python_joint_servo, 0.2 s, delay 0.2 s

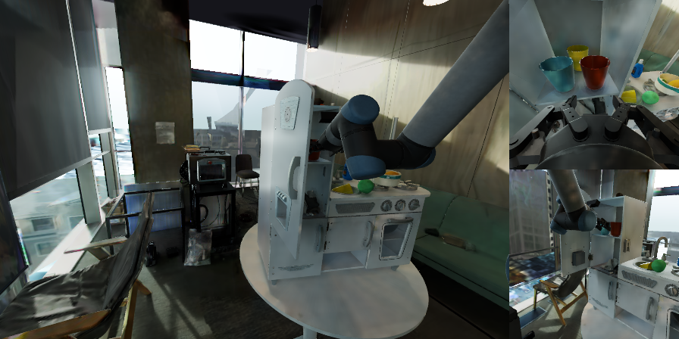R joints -192 -70 130 -209 -101 6, 607 -36 650, 79 -35 -50, -41 -91 0, 75. Camera 49 492 754, 88 -41 -23, -41 -91 3
arm.servo_j([-3.348, -1.229, 2.266, -3.647, -1.755, 0.104])
arm.gripper.move(0.075)

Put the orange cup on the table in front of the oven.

arm.servo_j([-3.351, -1.190, 2.223, -3.641, -1.759, 0.106])
arm.gripper.move(0.076)
